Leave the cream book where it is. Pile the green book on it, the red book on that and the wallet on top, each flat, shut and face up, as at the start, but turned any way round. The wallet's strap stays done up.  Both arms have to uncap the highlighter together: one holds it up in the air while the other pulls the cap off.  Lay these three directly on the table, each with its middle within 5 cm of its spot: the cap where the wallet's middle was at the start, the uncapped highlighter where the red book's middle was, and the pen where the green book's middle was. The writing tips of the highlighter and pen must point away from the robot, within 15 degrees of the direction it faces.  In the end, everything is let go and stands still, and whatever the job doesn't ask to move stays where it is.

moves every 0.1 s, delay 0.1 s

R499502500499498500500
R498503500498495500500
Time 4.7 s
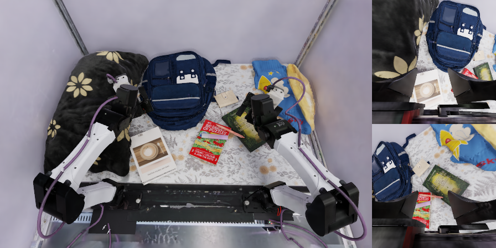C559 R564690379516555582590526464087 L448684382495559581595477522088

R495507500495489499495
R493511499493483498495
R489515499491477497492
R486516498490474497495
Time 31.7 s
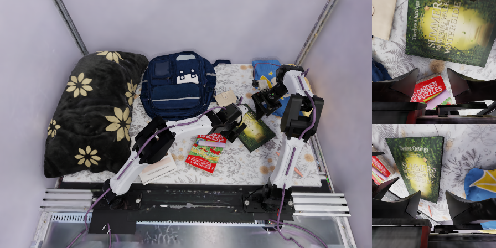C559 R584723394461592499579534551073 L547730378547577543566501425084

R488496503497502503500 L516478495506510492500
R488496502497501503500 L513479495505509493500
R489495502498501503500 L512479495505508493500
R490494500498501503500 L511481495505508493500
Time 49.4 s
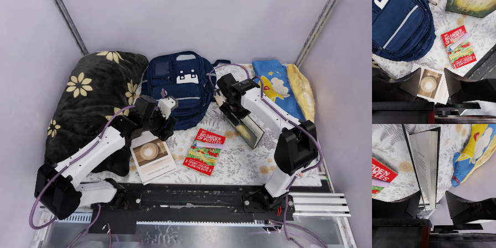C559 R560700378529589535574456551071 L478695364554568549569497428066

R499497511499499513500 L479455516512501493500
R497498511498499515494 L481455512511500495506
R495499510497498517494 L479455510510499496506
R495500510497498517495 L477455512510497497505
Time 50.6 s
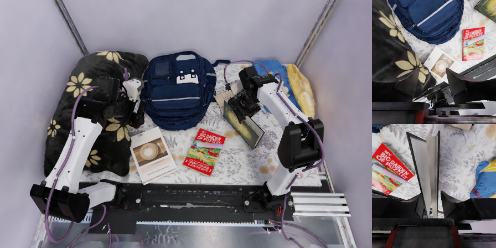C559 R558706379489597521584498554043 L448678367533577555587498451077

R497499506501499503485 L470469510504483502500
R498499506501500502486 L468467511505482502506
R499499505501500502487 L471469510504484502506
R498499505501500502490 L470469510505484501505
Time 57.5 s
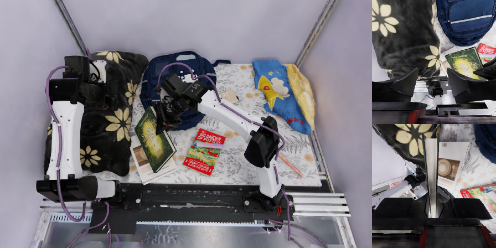C559 R469686353435576496570561537017 L425663369504582557600501491083

R470505489494503509490
R476514490495502508490
R484521493496501506490
R492526497497502505490
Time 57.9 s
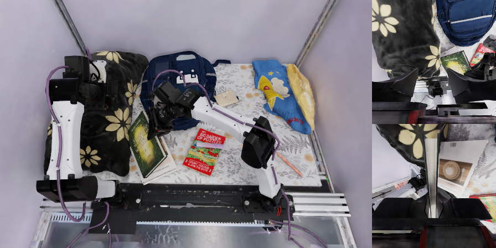C559 R461691350431572494567566533017 L425663369504582557600501491083

R496526499498502504490
R495519499499501505490
R495513500500501505490
R495505500500501505514
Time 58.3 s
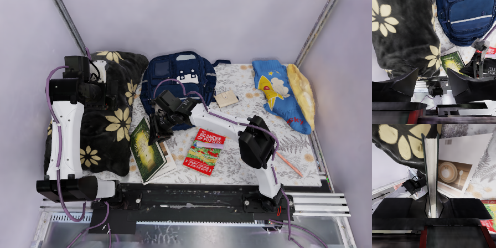C559 R460701349431572494567567531017 L425663369504582557600501491083

R498504498499500503505
R500503498500501501520
R502505498499501500512
R507511500499501499522
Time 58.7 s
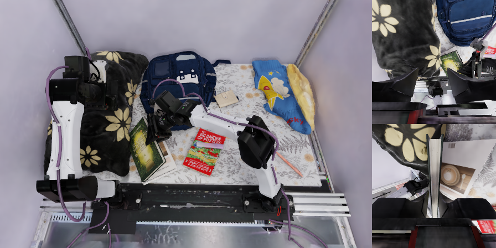C559 R458700350428569494564570532031 L425663369504582557600501491083

R511517501499501498512
R519526504499501498514
R525531507499501498507
R529533510499501498510
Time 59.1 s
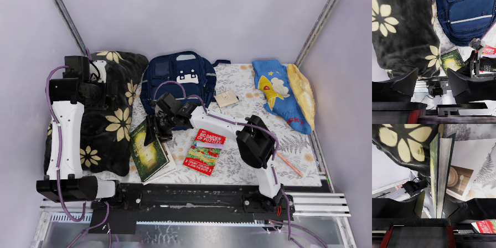C559 R459705350428569494564570531051 L425663369504582557600501491083

R529529510500500500506
R528519512502499501506
R528515513502499502500
R528503513503499501500
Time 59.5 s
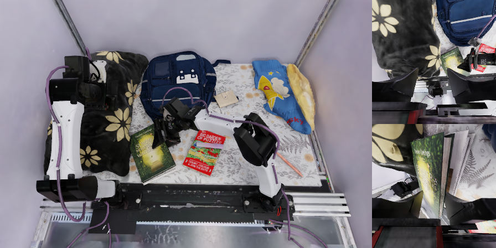C559 R467716353430571492566569529060 L425663369504582557600501491083

R528495512503499500500
R531479512506499494500
R536466512509500488500
R535459509509500486500
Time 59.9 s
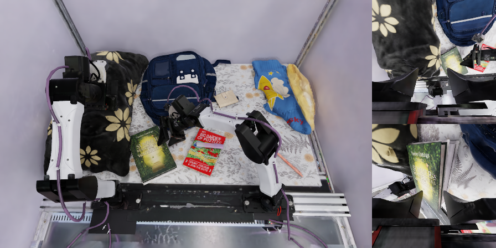C559 R472717357429570492566569530061 L425663369504582557600501491083

R532457508510500485500
R530473503506501487500
R529491498502502487500
R527503496500502489500
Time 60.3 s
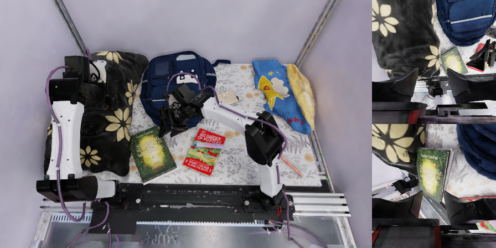C559 R474704360433574498568563537061 L425663369504582557600501491083

R523503497500502491500
R520501499501502493500
R519500499501502493500
R516499499501502495500
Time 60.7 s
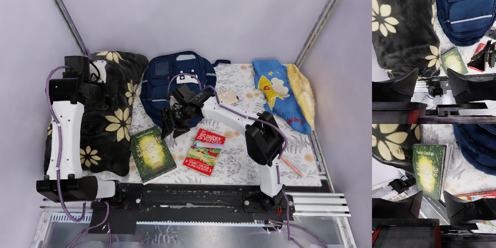C559 R477706359437577497571560537061 L425663369504582557600501491083

R513497499501502496500
R508499499
R504503498
R502507498
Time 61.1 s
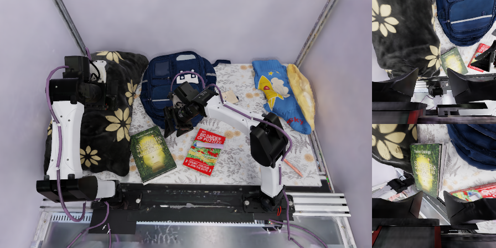C559 R480703360439579500574557537061 L425663369504582557600501491083

R500507498
R499505499
R498504500
R498503500
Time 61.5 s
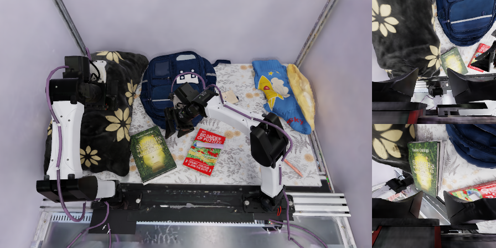C559 R481704359440580499575556536061 L425663369504582557600501491083

R498503500
R498503500
R498503501
R499503501
R499503501
R498503500
R498503500
R498503500
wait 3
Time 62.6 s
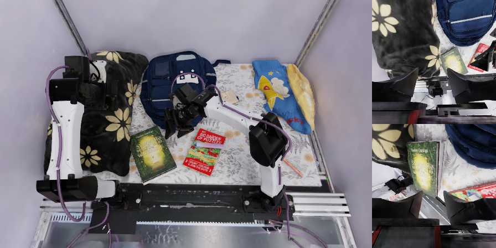C559 R481705359440580499575556536061 L425663369504582557600501491083

hold
R504500500500498499500
R507501499501496498500
R516502499503490495500
R525503497504484492500
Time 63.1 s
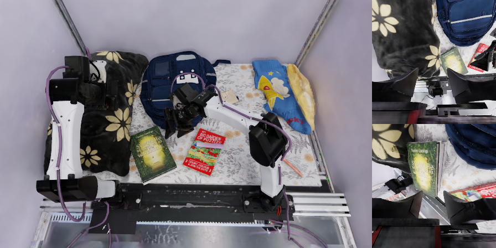C559 R481705359440580499574555537061 L425663369504582557600501491083

R533504497506479489500
R536502498508476488500
R537499498510474489495
R539499498511473488495
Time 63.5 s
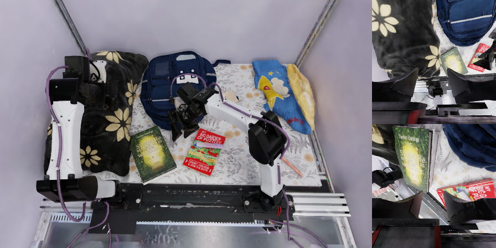C559 R489708359448585493572548551061 L425663369504582557600501491083

R541500499512473488495
R542499500513473488500
R542498501514473489500
R543497501515473490500
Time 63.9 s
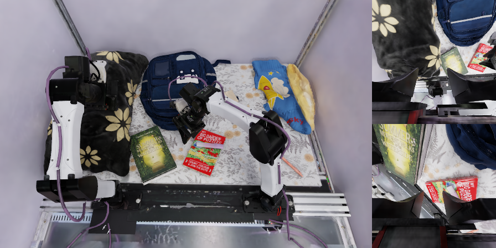C559 R498711358459591489561536570056 L425663369504582557600501491083

R545496499515473490500
R547493498516473491500
R545491499517473493494
R543492500517474494494
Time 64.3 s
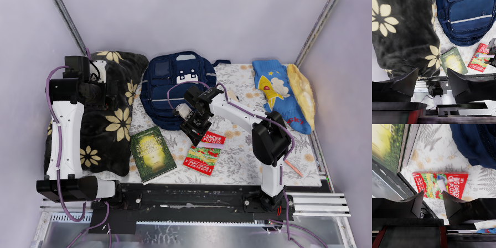C559 R509714358469595491545523586055 L425663369504582557600501491083

R533492501514479496495
R525496504513482497500
R519498506512485498500
R518501505511487498500
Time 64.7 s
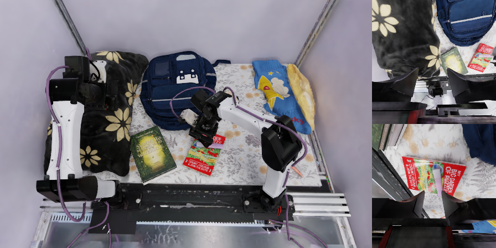C559 R518716357475597495527512595050 L425663369504582557600501491083

R516499504510489499500
R513495505509491500500
R509492505508493500500
R508492505507494500500
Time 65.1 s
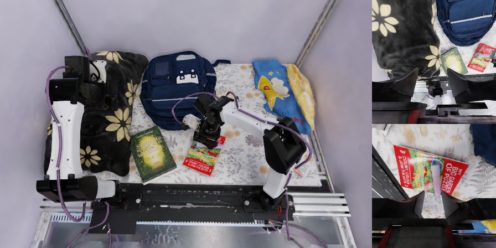C559 R521719356476597497520508598050 L425663369504582557600501491083

R509494504507495500500
R510496502506495500500
R511496502506495500500
R508492504506496500500
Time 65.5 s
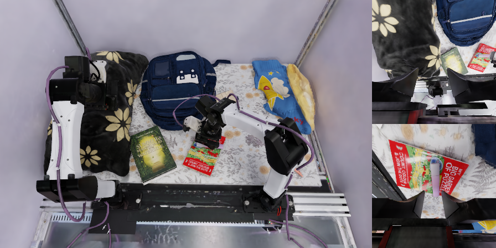C559 R523720357476597498516506599050 L425663369504582557600501491083

R506490504506497500500
R504489503505498500500
R504489502504498500500
R505489501504498500500
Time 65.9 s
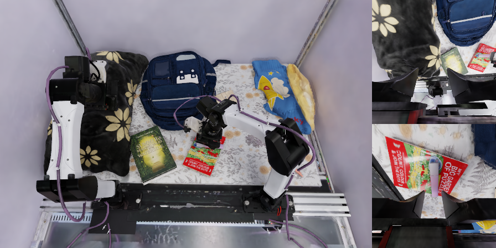C559 R523721357476597500514504599050 L425663369504582557600501491083

R505489501503498500500
R505490500503499500500
R504493500
R504498498
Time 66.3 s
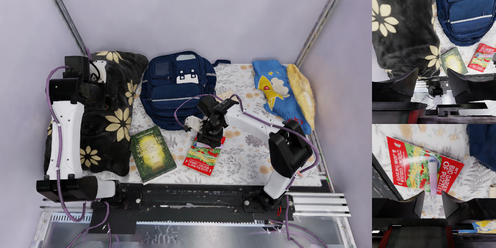C559 R524718358475597503513500599050 L425663369504582557600501491083

R503502498
R502502498
R501502499
R500502499
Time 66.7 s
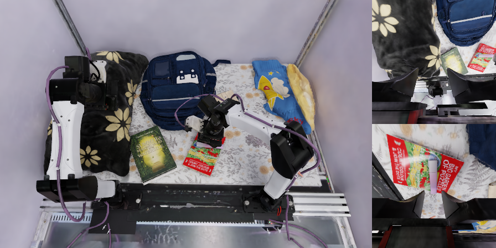C559 R525718358476597503512500599050 L425663369504582557600501491083

R500502500
R499502500
R499502500
R499502500
R499502500
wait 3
R498504501
R496507501
R496510502
R495511503
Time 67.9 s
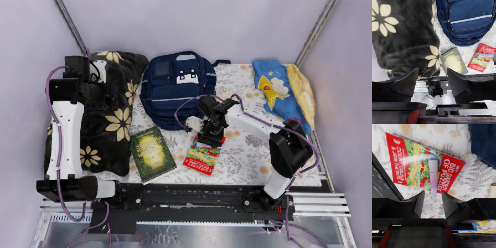C559 R525719358477597502513501599050 L425663369504582557600501491083

R496517503
R497522502
R497525502
R496525503
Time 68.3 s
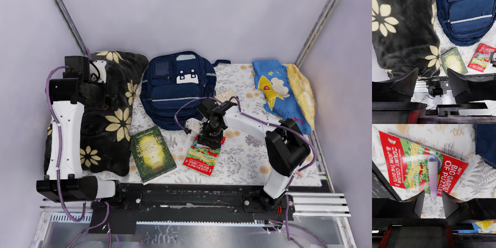C559 R525724357477597501513502599050 L425663369504582557600501491083

R495518505
R495513505
R495507504
R495505504
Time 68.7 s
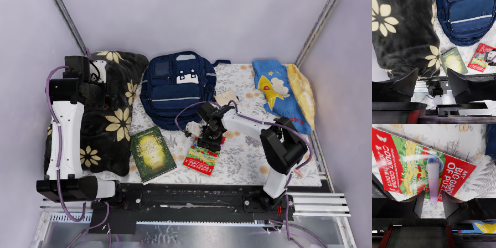C559 R525729357478597500513502599050 L425663369504582557600501491083

R495505504
R495505504
R495505504502499502460
R495505504502499502460
R496504501501499502461
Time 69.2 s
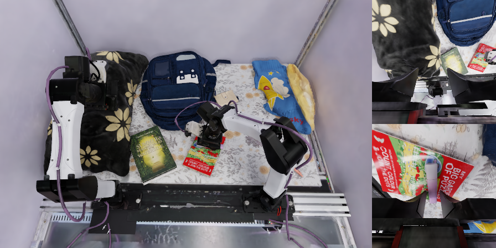C559 R524729359477597504513499599023 L425663369504582557600501491083

R498504497499499501478
R498504497498500501478
R498504497498500501478
R498499497
R498495497
R498481497
R498468497
R498457497
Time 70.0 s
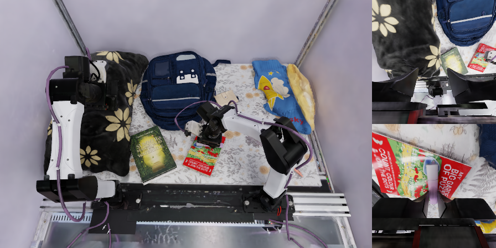C559 R525728359478597503513500599023 L425663369504582557600501491083

R497450498
R498458497
R500468494
R501476493
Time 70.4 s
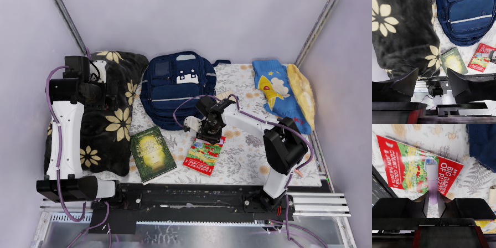C559 R524721360478597502513501599023 L425663369504582557600501491083

R500480495
R498479497
R497479498502499503490
R497481499502499503490
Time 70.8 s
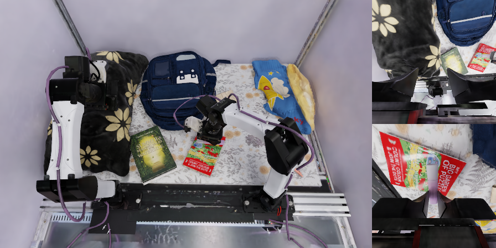C559 R525720359479598501513502599023 L425663369504582557600501491083

R497486500502499503490
R498494499
R499501499
R500504499
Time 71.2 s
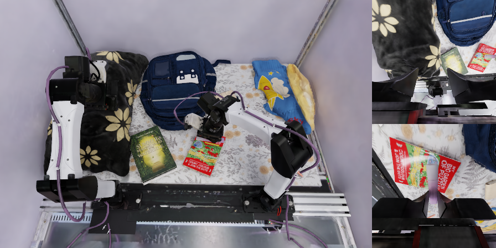C559 R524715359475597503512500599023 L425663369504582557600501491083

R500504500
R500504500
R500504500
R500504500
R500503500
R500503500
R499503500
R500503500
R506503503500503499490 L504502500500503500500
R513504506499505499490 L508504501500506500500
R527504511499511499490 L515508501501511500500
R540504514499516499490 L522511501502516499500
